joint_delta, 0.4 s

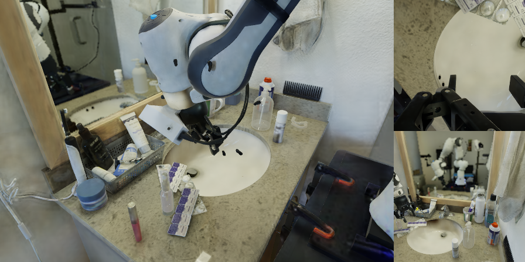R joints 32 13 -9 -132 -21 130 139, 453 136 136, -7 -35 -94, 98 -19 0, 69. Camera 127 571 511, 54 -66 -52, -78 -63 -1

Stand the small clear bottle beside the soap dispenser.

R532520532570541449542501
